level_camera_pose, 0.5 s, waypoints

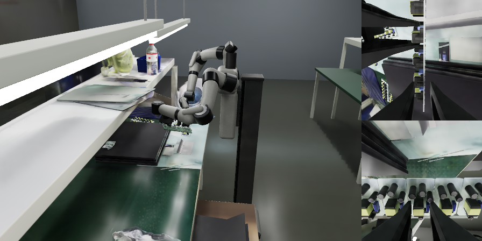R -3 705 1825, -27 57 -78, 95 0 -32, 21. L -65 680 1807, 18 81 56, -26 59 -76, 18. Camera 855, 0 34 94, 100 0 0
R499676706473557422595500468021 L484670702518581556474559424018

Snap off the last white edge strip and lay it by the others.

R500677706473557422595500467000 L484671702518581556474559423020
